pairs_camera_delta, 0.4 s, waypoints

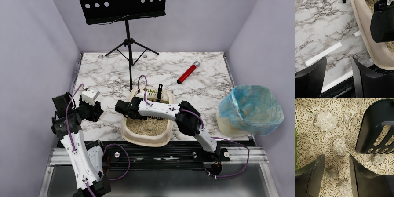R -37 90 972, 18 -9 98, 98 13 -17, 46. L -245 49 791, 39 -36 85, 89 40 -23, 47. Camera 950, 0 -48 -88

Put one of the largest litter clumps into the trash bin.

R: position x=+8 y=+3 z=+19 rotation rx=+0.4 ry=-0.3 rz=-0.3 grip=-1 | L: position x=+1 y=+0 z=+0 rotation rx=+0.0 ry=+0.1 rz=+0.3 grip=+1
